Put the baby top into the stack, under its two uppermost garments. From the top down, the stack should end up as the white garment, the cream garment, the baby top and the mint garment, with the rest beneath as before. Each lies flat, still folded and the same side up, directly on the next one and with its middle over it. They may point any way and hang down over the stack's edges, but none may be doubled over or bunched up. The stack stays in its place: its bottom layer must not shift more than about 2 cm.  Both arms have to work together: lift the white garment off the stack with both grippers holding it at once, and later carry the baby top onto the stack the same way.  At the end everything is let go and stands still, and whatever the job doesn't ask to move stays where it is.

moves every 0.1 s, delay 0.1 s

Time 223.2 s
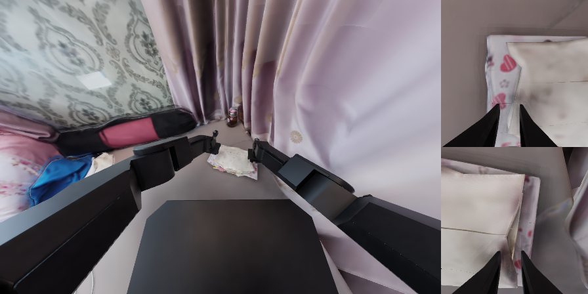C558 R550678333501600500599499487023e581593274 L489677351520596519593487467023e449578295

R498501499 L500503497
R498501499 L499503498
R499502499 L501502499
R499502499
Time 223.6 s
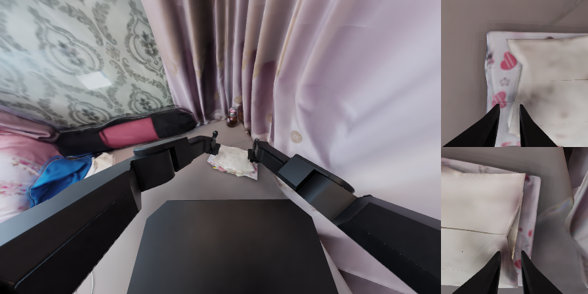C558 R549679333500600500599500487023e581593274 L489678351519596518594487467023e449578295

hold
hold
hold
hold
R501491500 L499491501
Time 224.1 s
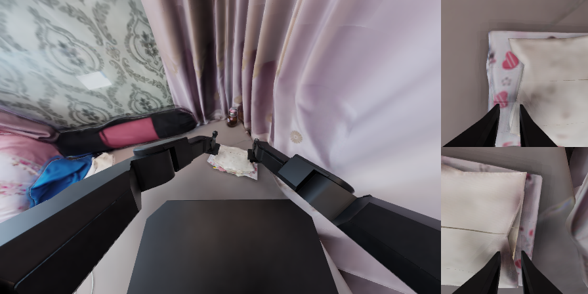C558 R549679333500600500599500487023e581594274 L489678351519597518594488467023e448578295

R502482499 L498481501
R500474502 L501472501501502498500
R505472504 L500469502501502497500
R500472504507499498500 L498465502502502497500
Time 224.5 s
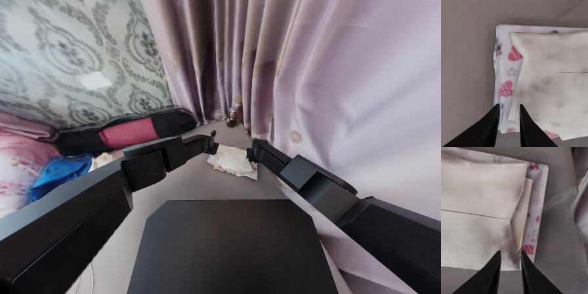C558 R546672331498600497599501486023e582594272 L486674349517597516594489469023e441577294

R492472501511499498500 L495464501502502497500
R484473497512498499500 L493466498502503497500
R484474498512498498500 L492467499502502497500
R490479501509498498500 L497473501502502497500
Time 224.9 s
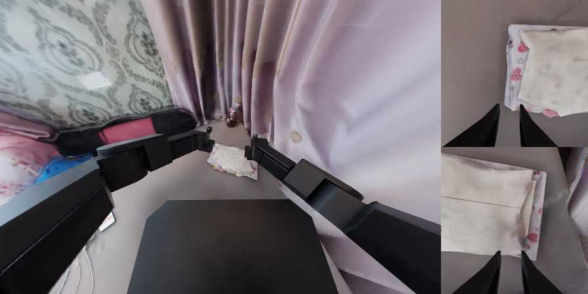C558 R542663330501600510599500486023e585595269 L480664347517597516594489468023e428573294

R494485501506498499500 L500478502502501497500
R502492502504499499500 L504485503
R505497501 L505489504
R508500501 L504492505
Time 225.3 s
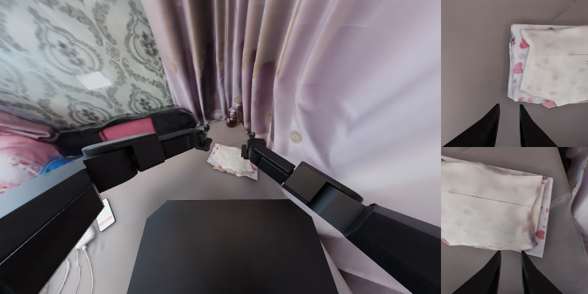C558 R537658330500599516599502487023e585596268 L478659346518597516594488467023e423571293

R509499502 L504492505
R509499502 L504492505
R507500502 L502494504
R504500501 L500498502
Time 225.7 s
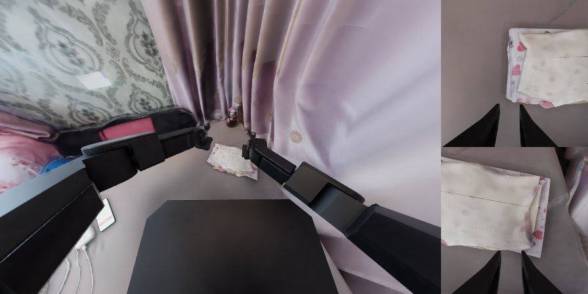C558 R539658330501599517599501487023e586595268 L479657347520597517593487467023e422571293

hold
hold
hold
hold
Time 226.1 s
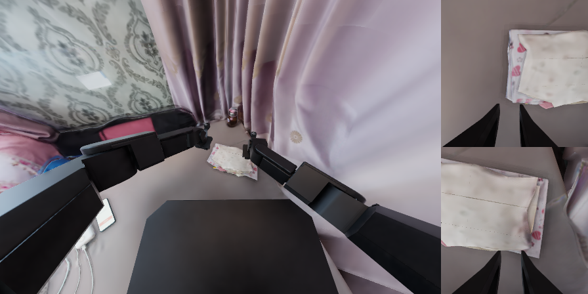C558 R539657330502599517599501487023e586595268 L479657347520597517593487467023e422571293

hold
hold
hold
hold
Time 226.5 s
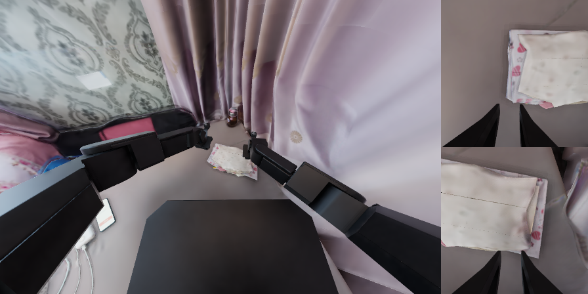C558 R539657330502599517599500487023e586595268 L479657347520597517593487467023e422571293

hold
hold
hold
hold
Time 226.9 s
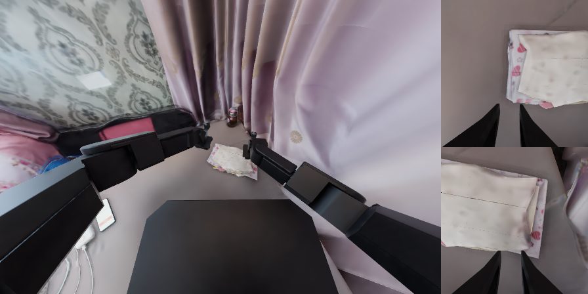C558 R539657330502599517599500487023e586595268 L479657347520597517593487467023e422571293

hold
hold
hold
hold
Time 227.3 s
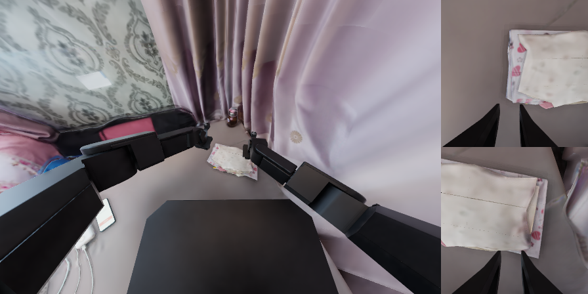C558 R539657330502599517599500487023e586595268 L479657347520597517593487467023e422571293

done
